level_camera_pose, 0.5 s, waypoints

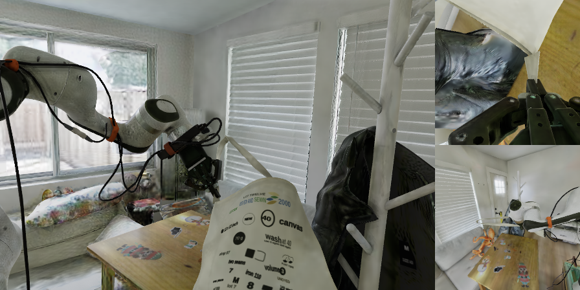R 6 258 821, 53 73 -43, -76 63 14, 3. Camera 506, 1 14 99, 100 -4 0
R502565455553573457424563514003

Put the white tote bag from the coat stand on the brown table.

R487592497542569441411545490000
